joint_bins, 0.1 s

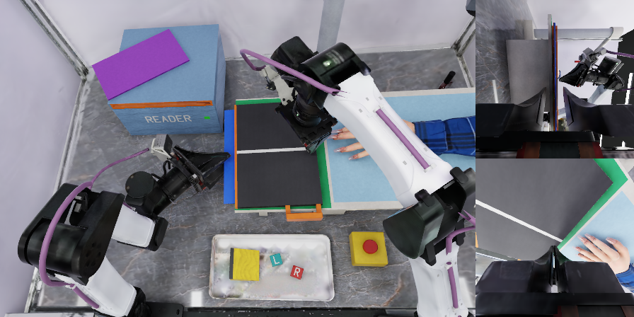R joints 35 126 134 -87 0 0, 347 -62 179, 16 11 -98, 57 -82 0, 0. L joints -10 103 18 86 33 -90, 329 121 139, 73 -69 0, 0 0 100, 35. Camera -4 4 835, 43 11 -89, 6 -99 -10

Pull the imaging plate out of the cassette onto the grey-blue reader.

128 128 128 128 128 128 0 128 128 128 128 128 128 99
